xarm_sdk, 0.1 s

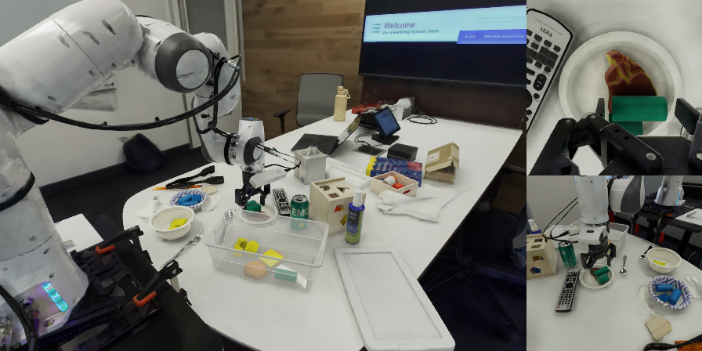R 644 95 40, 0 1 -100, -99 15 1, 80. Camera 13 -581 631, 64 63 -44, 69 -72 -2
arm.set_servo_cartesian([644.1, 94.8, 39.9, 179.7, 0.3, -98.5])
arm.set_gripper_position(779)

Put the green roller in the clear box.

arm.set_servo_cartesian([643.8, 94.8, 40.2, 179.8, 0.4, -98.5])
arm.set_gripper_position(735)
